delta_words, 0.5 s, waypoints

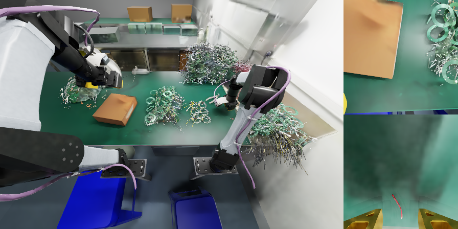R 415 527 469, 23 97 1, -7 0 100, 26. L -275 255 348, 2 90 44, 100 -1 -1, 93. Camera 552, 1 80 61, 100 -1 0

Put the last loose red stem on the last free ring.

R right 10 down 18 near 3 cw 1 tipright 1 open 1 L right 0
